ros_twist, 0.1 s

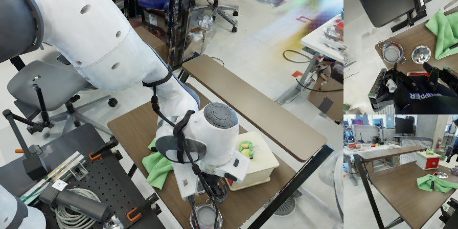R 500 -200 97, 3 0 -100, 34 94 1, 87. Camera 224 -409 806, 38 54 -75, 82 -57 0

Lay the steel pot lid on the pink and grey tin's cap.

twist: {linear: {x: 0.052, y: 0.089, z: -0.028}, angular: {x: 0.00, y: 0.00, z: 0.00}}
gripper: {position: 0.088}
